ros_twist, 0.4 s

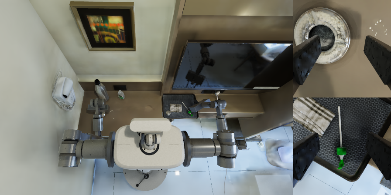R 472 -444 82, 37 21 -90, 50 -87 0, 60. L 427 399 69, 18 0 -98, -1 -100 0, 55. Camera -139 33 1461, 45 -3 -89, -2 -100 2

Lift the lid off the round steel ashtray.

right_twist: {linear: {x: 0.000, y: 0.000, z: 0.000}, angular: {x: 0.00, y: 0.00, z: 0.00}}
right_gripper: {position: 0.060}
left_twist: {linear: {x: 0.012, y: 0.000, z: -0.058}, angular: {x: 0.00, y: 0.00, z: 0.00}}
left_gripper: {position: 0.054}
